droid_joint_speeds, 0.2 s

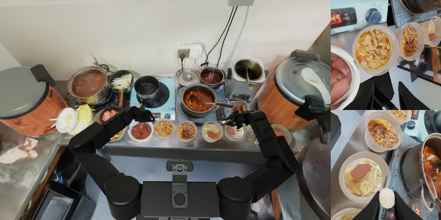R joints -48 52 45 -77 33 65 -46, 474 -299 221, 16 70 -70, 84 28 48, 18. L joints 62 -44 -77 88 111 17 -51, 485 149 216, 12 -60 -79, -22 -79 57, 31. Camera -86 38 1331, 50 2 -87, 2 -100 -1

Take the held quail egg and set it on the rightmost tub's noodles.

[-0.50, -0.09, 0.83, 0.63, 0.89, 0.05, -0.37, 0.83, 0.20, -0.24, -0.17, -0.10, 0.00, 0.67, -0.35, 0.68]
